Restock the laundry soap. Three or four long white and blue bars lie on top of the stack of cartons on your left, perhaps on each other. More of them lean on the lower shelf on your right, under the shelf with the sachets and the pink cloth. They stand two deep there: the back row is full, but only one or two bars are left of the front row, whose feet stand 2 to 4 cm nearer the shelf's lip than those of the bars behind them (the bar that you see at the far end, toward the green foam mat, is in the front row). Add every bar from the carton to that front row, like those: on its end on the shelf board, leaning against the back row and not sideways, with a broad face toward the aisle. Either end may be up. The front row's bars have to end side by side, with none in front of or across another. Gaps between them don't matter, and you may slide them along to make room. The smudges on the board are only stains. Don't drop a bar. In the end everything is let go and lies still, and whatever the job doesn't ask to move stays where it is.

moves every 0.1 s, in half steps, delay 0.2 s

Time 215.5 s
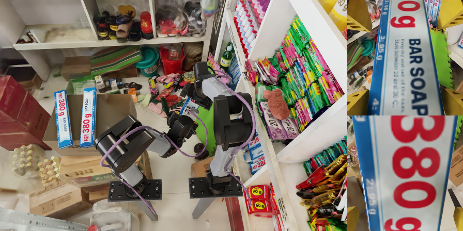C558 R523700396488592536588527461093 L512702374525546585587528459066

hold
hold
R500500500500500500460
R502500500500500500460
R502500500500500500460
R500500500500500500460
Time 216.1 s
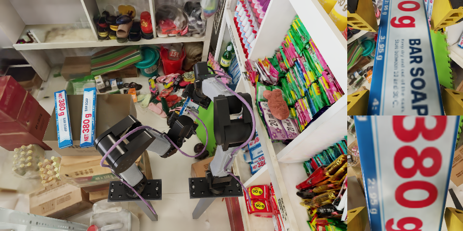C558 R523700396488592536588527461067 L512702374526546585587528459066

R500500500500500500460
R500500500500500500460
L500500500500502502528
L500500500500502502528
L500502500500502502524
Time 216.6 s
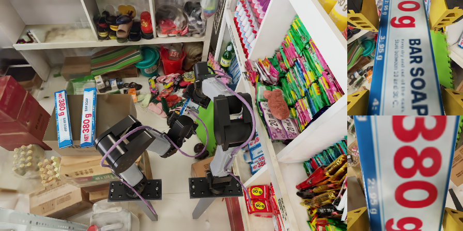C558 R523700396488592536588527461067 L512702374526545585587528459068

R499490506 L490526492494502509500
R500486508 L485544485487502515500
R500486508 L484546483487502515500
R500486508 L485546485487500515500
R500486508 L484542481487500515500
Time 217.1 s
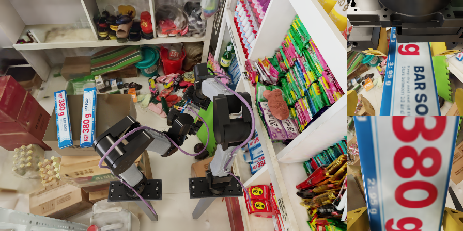C558 R523702395488593534588526460067 L514696376528538588589525461092

R500488510 L483534479488500513500
R501502524 L484508463490500510500
R504518536 L484478446493500508500
R510548555506504499490 L470446435
R519574572509508494490 L447438434497490503500
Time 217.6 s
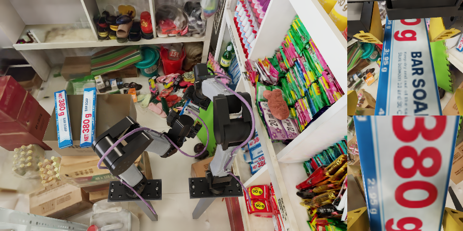C558 R523703395488593534588526460067 L514698372529544585586527457092

R540600561517518484490 L399464458491482504500
R565610548525528474490 L363492480485476507500
R589622526533540462490 L333516503479474508500
R606636508531548455490 L328524510477478507500
R615640504534554450490 L340522509476488503500
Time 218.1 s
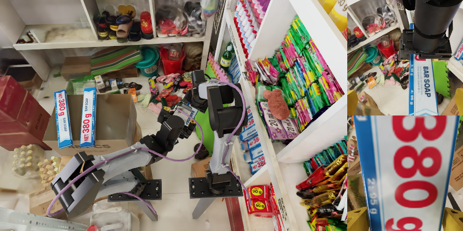C558 R527722400497593538587521455067 L497681367522538590592523467092

R618630508540556447490 L354522506476496501500
R619614512546558445490 L368520503477500497500
R621598513550558445490 L380506505480504492500
R626568508551558442490 L388486501487504488500
R631542499551558440490 L386476502493504487500
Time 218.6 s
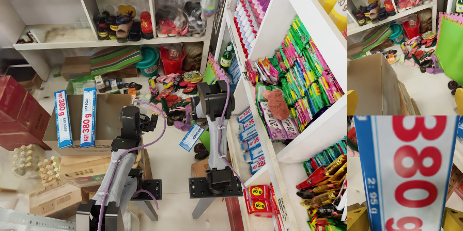C558 R543754395532585542576504435067 L458684370502550587597519487092

R638512495550560438490 L382486492493500485500
R642494496552562438490 L381492486492496483500
R643486490550564436490 L376492485494494483500
R642484476546564435490 L372490486495492485500
R641488462540564436490 L368488487495490487500
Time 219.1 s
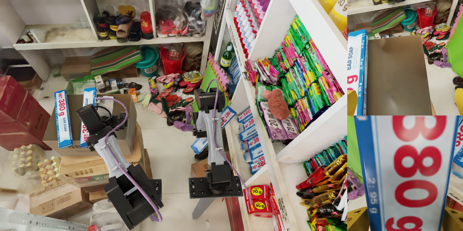C558 R562767394565562544556500417067 L427685368494557582600508502092

R639488450535564435490 L369492489495488487500
R641484450526558441490 L392514494496490489500
R641480450517554447490 L416534499498492488500
R640476456509548455490 L455558511500498490500
R639476460502544463490 L472566522
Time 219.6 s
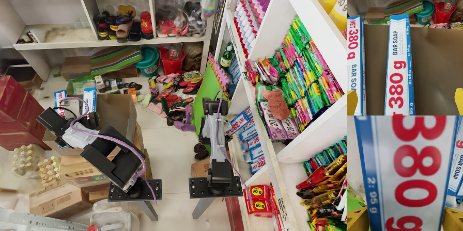C558 R585773392589534531532504405067 L401688365488563577599500515092

R613480462498536470490 L481546525507502503500
R590486461495530477490 L490538521507502503500
R553490460494524481490 L497522513507502503500
R528494459495518487490 L500512510
R512494461496516489490 L504508507
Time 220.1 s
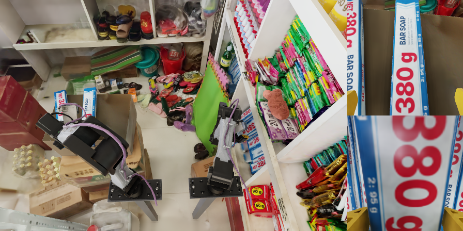C558 R606772392596521517517503401067 L396697367488563576599500516092

R508492461498516490490 L506510507
R506492462500516490490 L507512505501500494500
R506492462502516491490 L509512504501500494500
R506492462502516491490 L509512502501500494500
R505494466502514491490 L506508501
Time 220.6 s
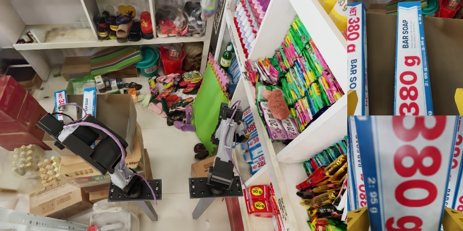C558 R606771391597520516516500401067 L396697368487562577599501516092

R504496471501512494490 L504504501
R504496479501508496490
R504496489
R503498495
R501502496
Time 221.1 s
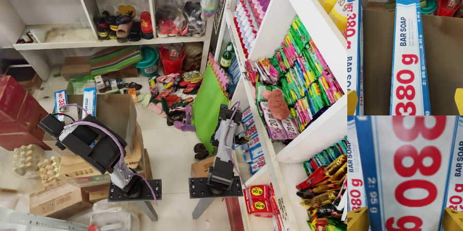C558 R607770388598516511511502401067 L396699368487562577599500516092

R500504498
R500504498
hold
hold
hold
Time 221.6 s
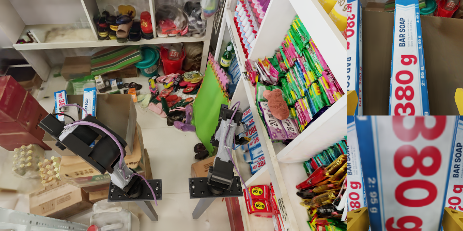C558 R607770387598516510510502400067 L397699368488562578599499516092

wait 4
R500504502 L500504500500500500492
R503504503 L500508498500500500492
R517512505 L503532495500502500495
R529520504 L505554495
R549530508500500500490 L505576495
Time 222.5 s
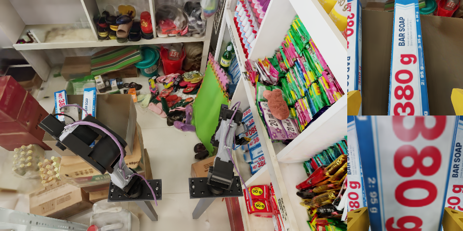C558 R608770387598516510510501400067 L397700368488562578599499516085

R558534512502500498490 L502580498
R561534520 L491558506504502507500
R562532522502498498490 L484538514506502511500
R556530525 L481512516507502513500
R552530526502496500490 L484502514506502511500
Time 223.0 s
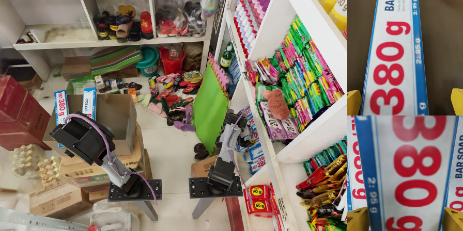C558 R619778385599515506506502400067 L400716366492565576599494516085

R542526524 L490498508504502507500
R533524522500494500490 L493498506
R527520521498494502490 L495500503
R525516521500494502490 L497500503
R521510522502494502490 L497500503
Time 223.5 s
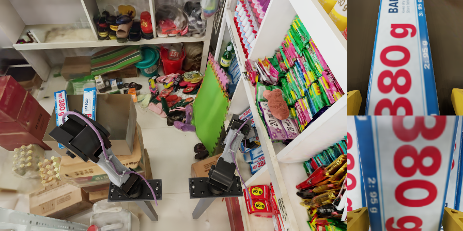C558 R627784386599515505505501400067 L399717368490563577599497515085

R517504523504494499490 L497498503
R511500522504494499490 L497498503
R507496521504494499490 L497498503
R506496519504494499490 L497498503
R506498519502494500490 L497496503
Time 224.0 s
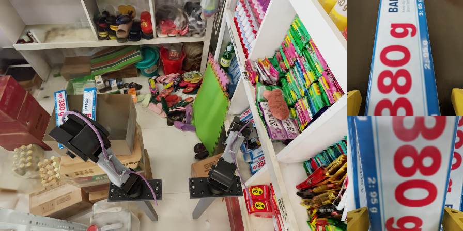C558 R629785386599516505505501400067 L399717368490563577599498515085

R504496520504494499490 L497496503
R504496518 L497496503
R502496512 L497496503
R501498506 L496496501
R501498504 L496496501
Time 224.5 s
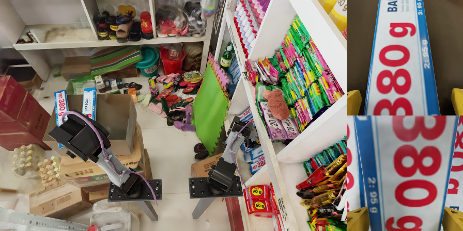C558 R630785388598516508507502400067 L399717368490563577599498514085

L496496501
L496496501
L496496501
hold
hold
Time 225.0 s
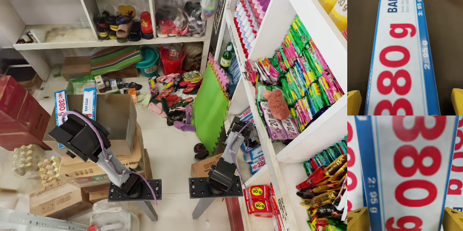C558 R630785389598516508508502400067 L399717368490562577599498514085

hold
hold
R500498500500502500518 L500500500500500500460
R500498500500502500518 L500500500500500500460
R500498498500502500516 L500500500500500500460
R497504495 L502500500500500500460
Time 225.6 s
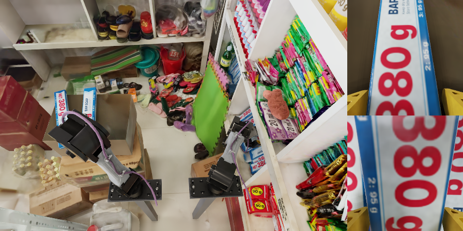C558 R630785389598515508508504400083 L398717368490562578599499514061

R496508493 L502500500500500500460
R497508495 L502500500500500500460
R493508495495500503500 L502498500
R491508494495500503500 L502496500
R474506493495500503500 L502482500
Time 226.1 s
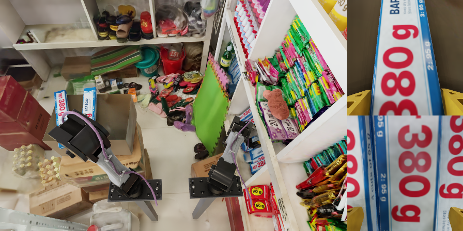C558 R630784389599515507507504400083 L398717368490562578599499514061

R458500493 L502466500
R430486496498498502500 L504440499
R412462508504494501500 L504418499498500500490
R398424520513492501500 L509392504495500503490
R391398527519490504500 L510370510491502506490
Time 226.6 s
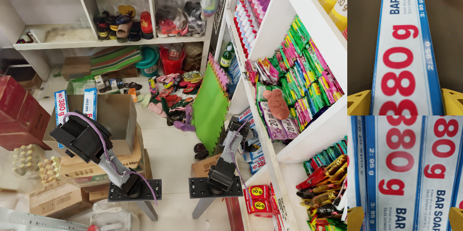C558 R620788384598520507508495400083 L400714367492565575599495515061

R383382527524488507509 L532370514494506509490
R376382524524488509509 L553382511498510509490
R379382519519484514505 L585416505504514509490
R384388514510482520500 L602438501508518509490
R399382515500478527500 L611450501515520511490
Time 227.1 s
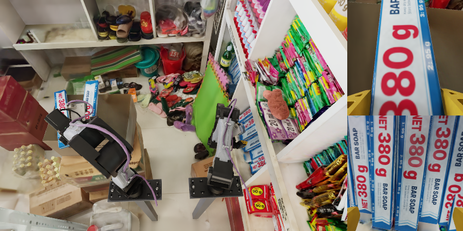C558 R595768387595524521521503402091 L408696368494569572600499510061

R406378518490474531500 L615460500519520510490
R408380519481468537500 L613462503521520510490
R404388518475462538500 L608456506523518512490
R400396511467458540500 L604450511525518513490
R398406501462456541500 L603448511525516513490
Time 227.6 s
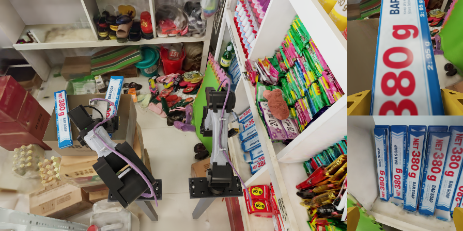C558 R577737394585537538537511408091 L433691367504565576600503491061

R401410488456454542500 L599454512525514511490
R405412475451450541500 L596458510524512509490
R408414462448448542500 L591474514524506509490
R408408462448444544500 L588482520526502509490
R405398465448440544500 L582490528528496508490
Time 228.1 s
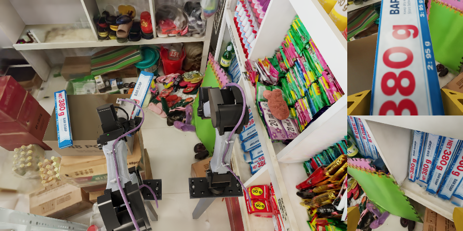C558 R561710398562558554557513419091 L458688367518561577595510471061

R402392463450438545500 L576484539534492507490
R403392455450436543500 L572472552542488503490
R403394449448436546500 L574466562547486500490
R406398444450438543500 L578460567548486496490
R410400441454442542500 L584454568551486491490
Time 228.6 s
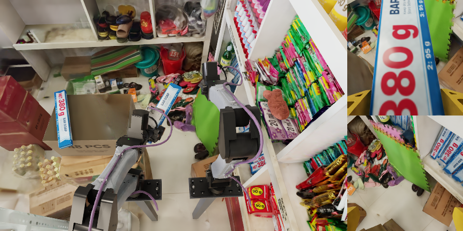C558 R545682401526578558578518440091 L481700364524566571588516455061

R420454439458452535500 L589448571553486489490
R426510442461460529500 L595446572556486484490
R440572447463472520500 L596444570553486481490
R448590458470482514500 L599436573552486477490
R458576468480488510500 L584416576553484472490
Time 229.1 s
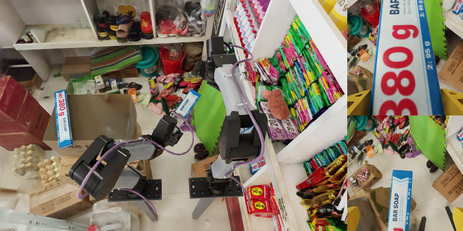C558 R534668397499587549587526457091 L500712365525566571580527447061

R466552483488490509500 L574400580552482466490
R475522497496492509500 L551390575550480465490
R479514498498494509500 L530396565544478468490
R478516494495494507500 L518406556539478471490
R480518492493494508500 L512416549533480475490
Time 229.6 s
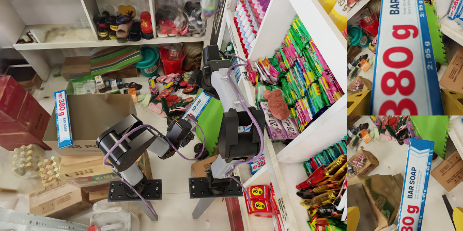C558 R531676394496590544588524458091 L510713368528560575579531447061

R480518492493494508500 L514420546531482475490
R484516491493496506500 L513420544531482475490
R489512494495498505500 L513422542530484475490
R493506497 L512432536526486478490
R497502497 L508444529521490481490
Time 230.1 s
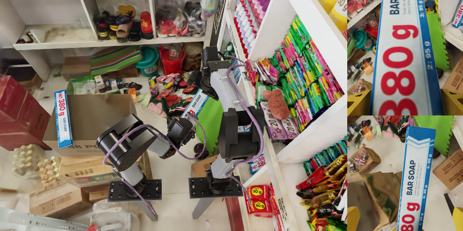C558 R529678393493591542588526460091 L511709371526555580582531452061

L506458519517494486490
L506470511512498489490
L506478507509500492490
L504488501503500495490
L502496500
